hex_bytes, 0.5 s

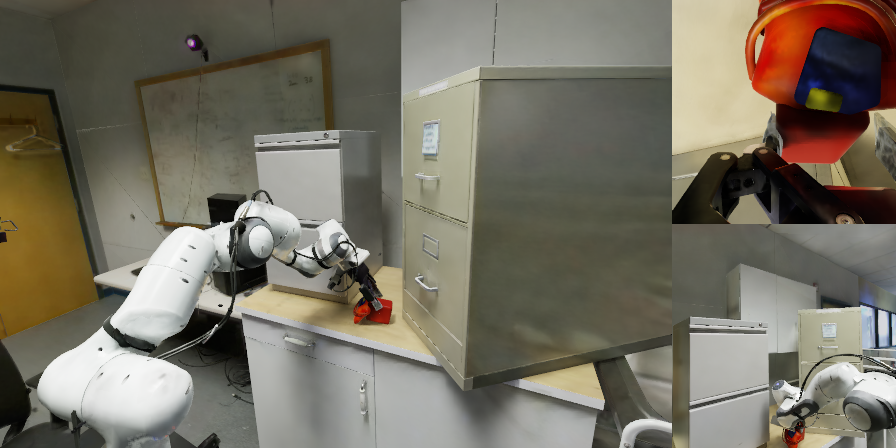R 132 576 1076, 53 84 -7, 16 -1 99, 75. Camera 633, -1 24 97, 100 5 0

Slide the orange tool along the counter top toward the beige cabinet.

8017FC7E88008008002CE
